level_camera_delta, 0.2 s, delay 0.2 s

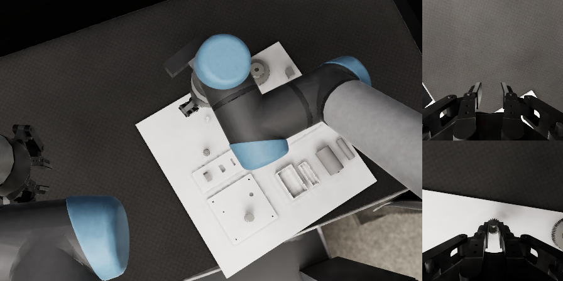R -14 773 253, -11 99 13, 76 0 65, 14. L -273 608 69, 0 100 0, 6 0 100, 28. Camera 833, 0 98 21, 100 0 0

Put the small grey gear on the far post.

R500503500500500500486 L500500500500500500499
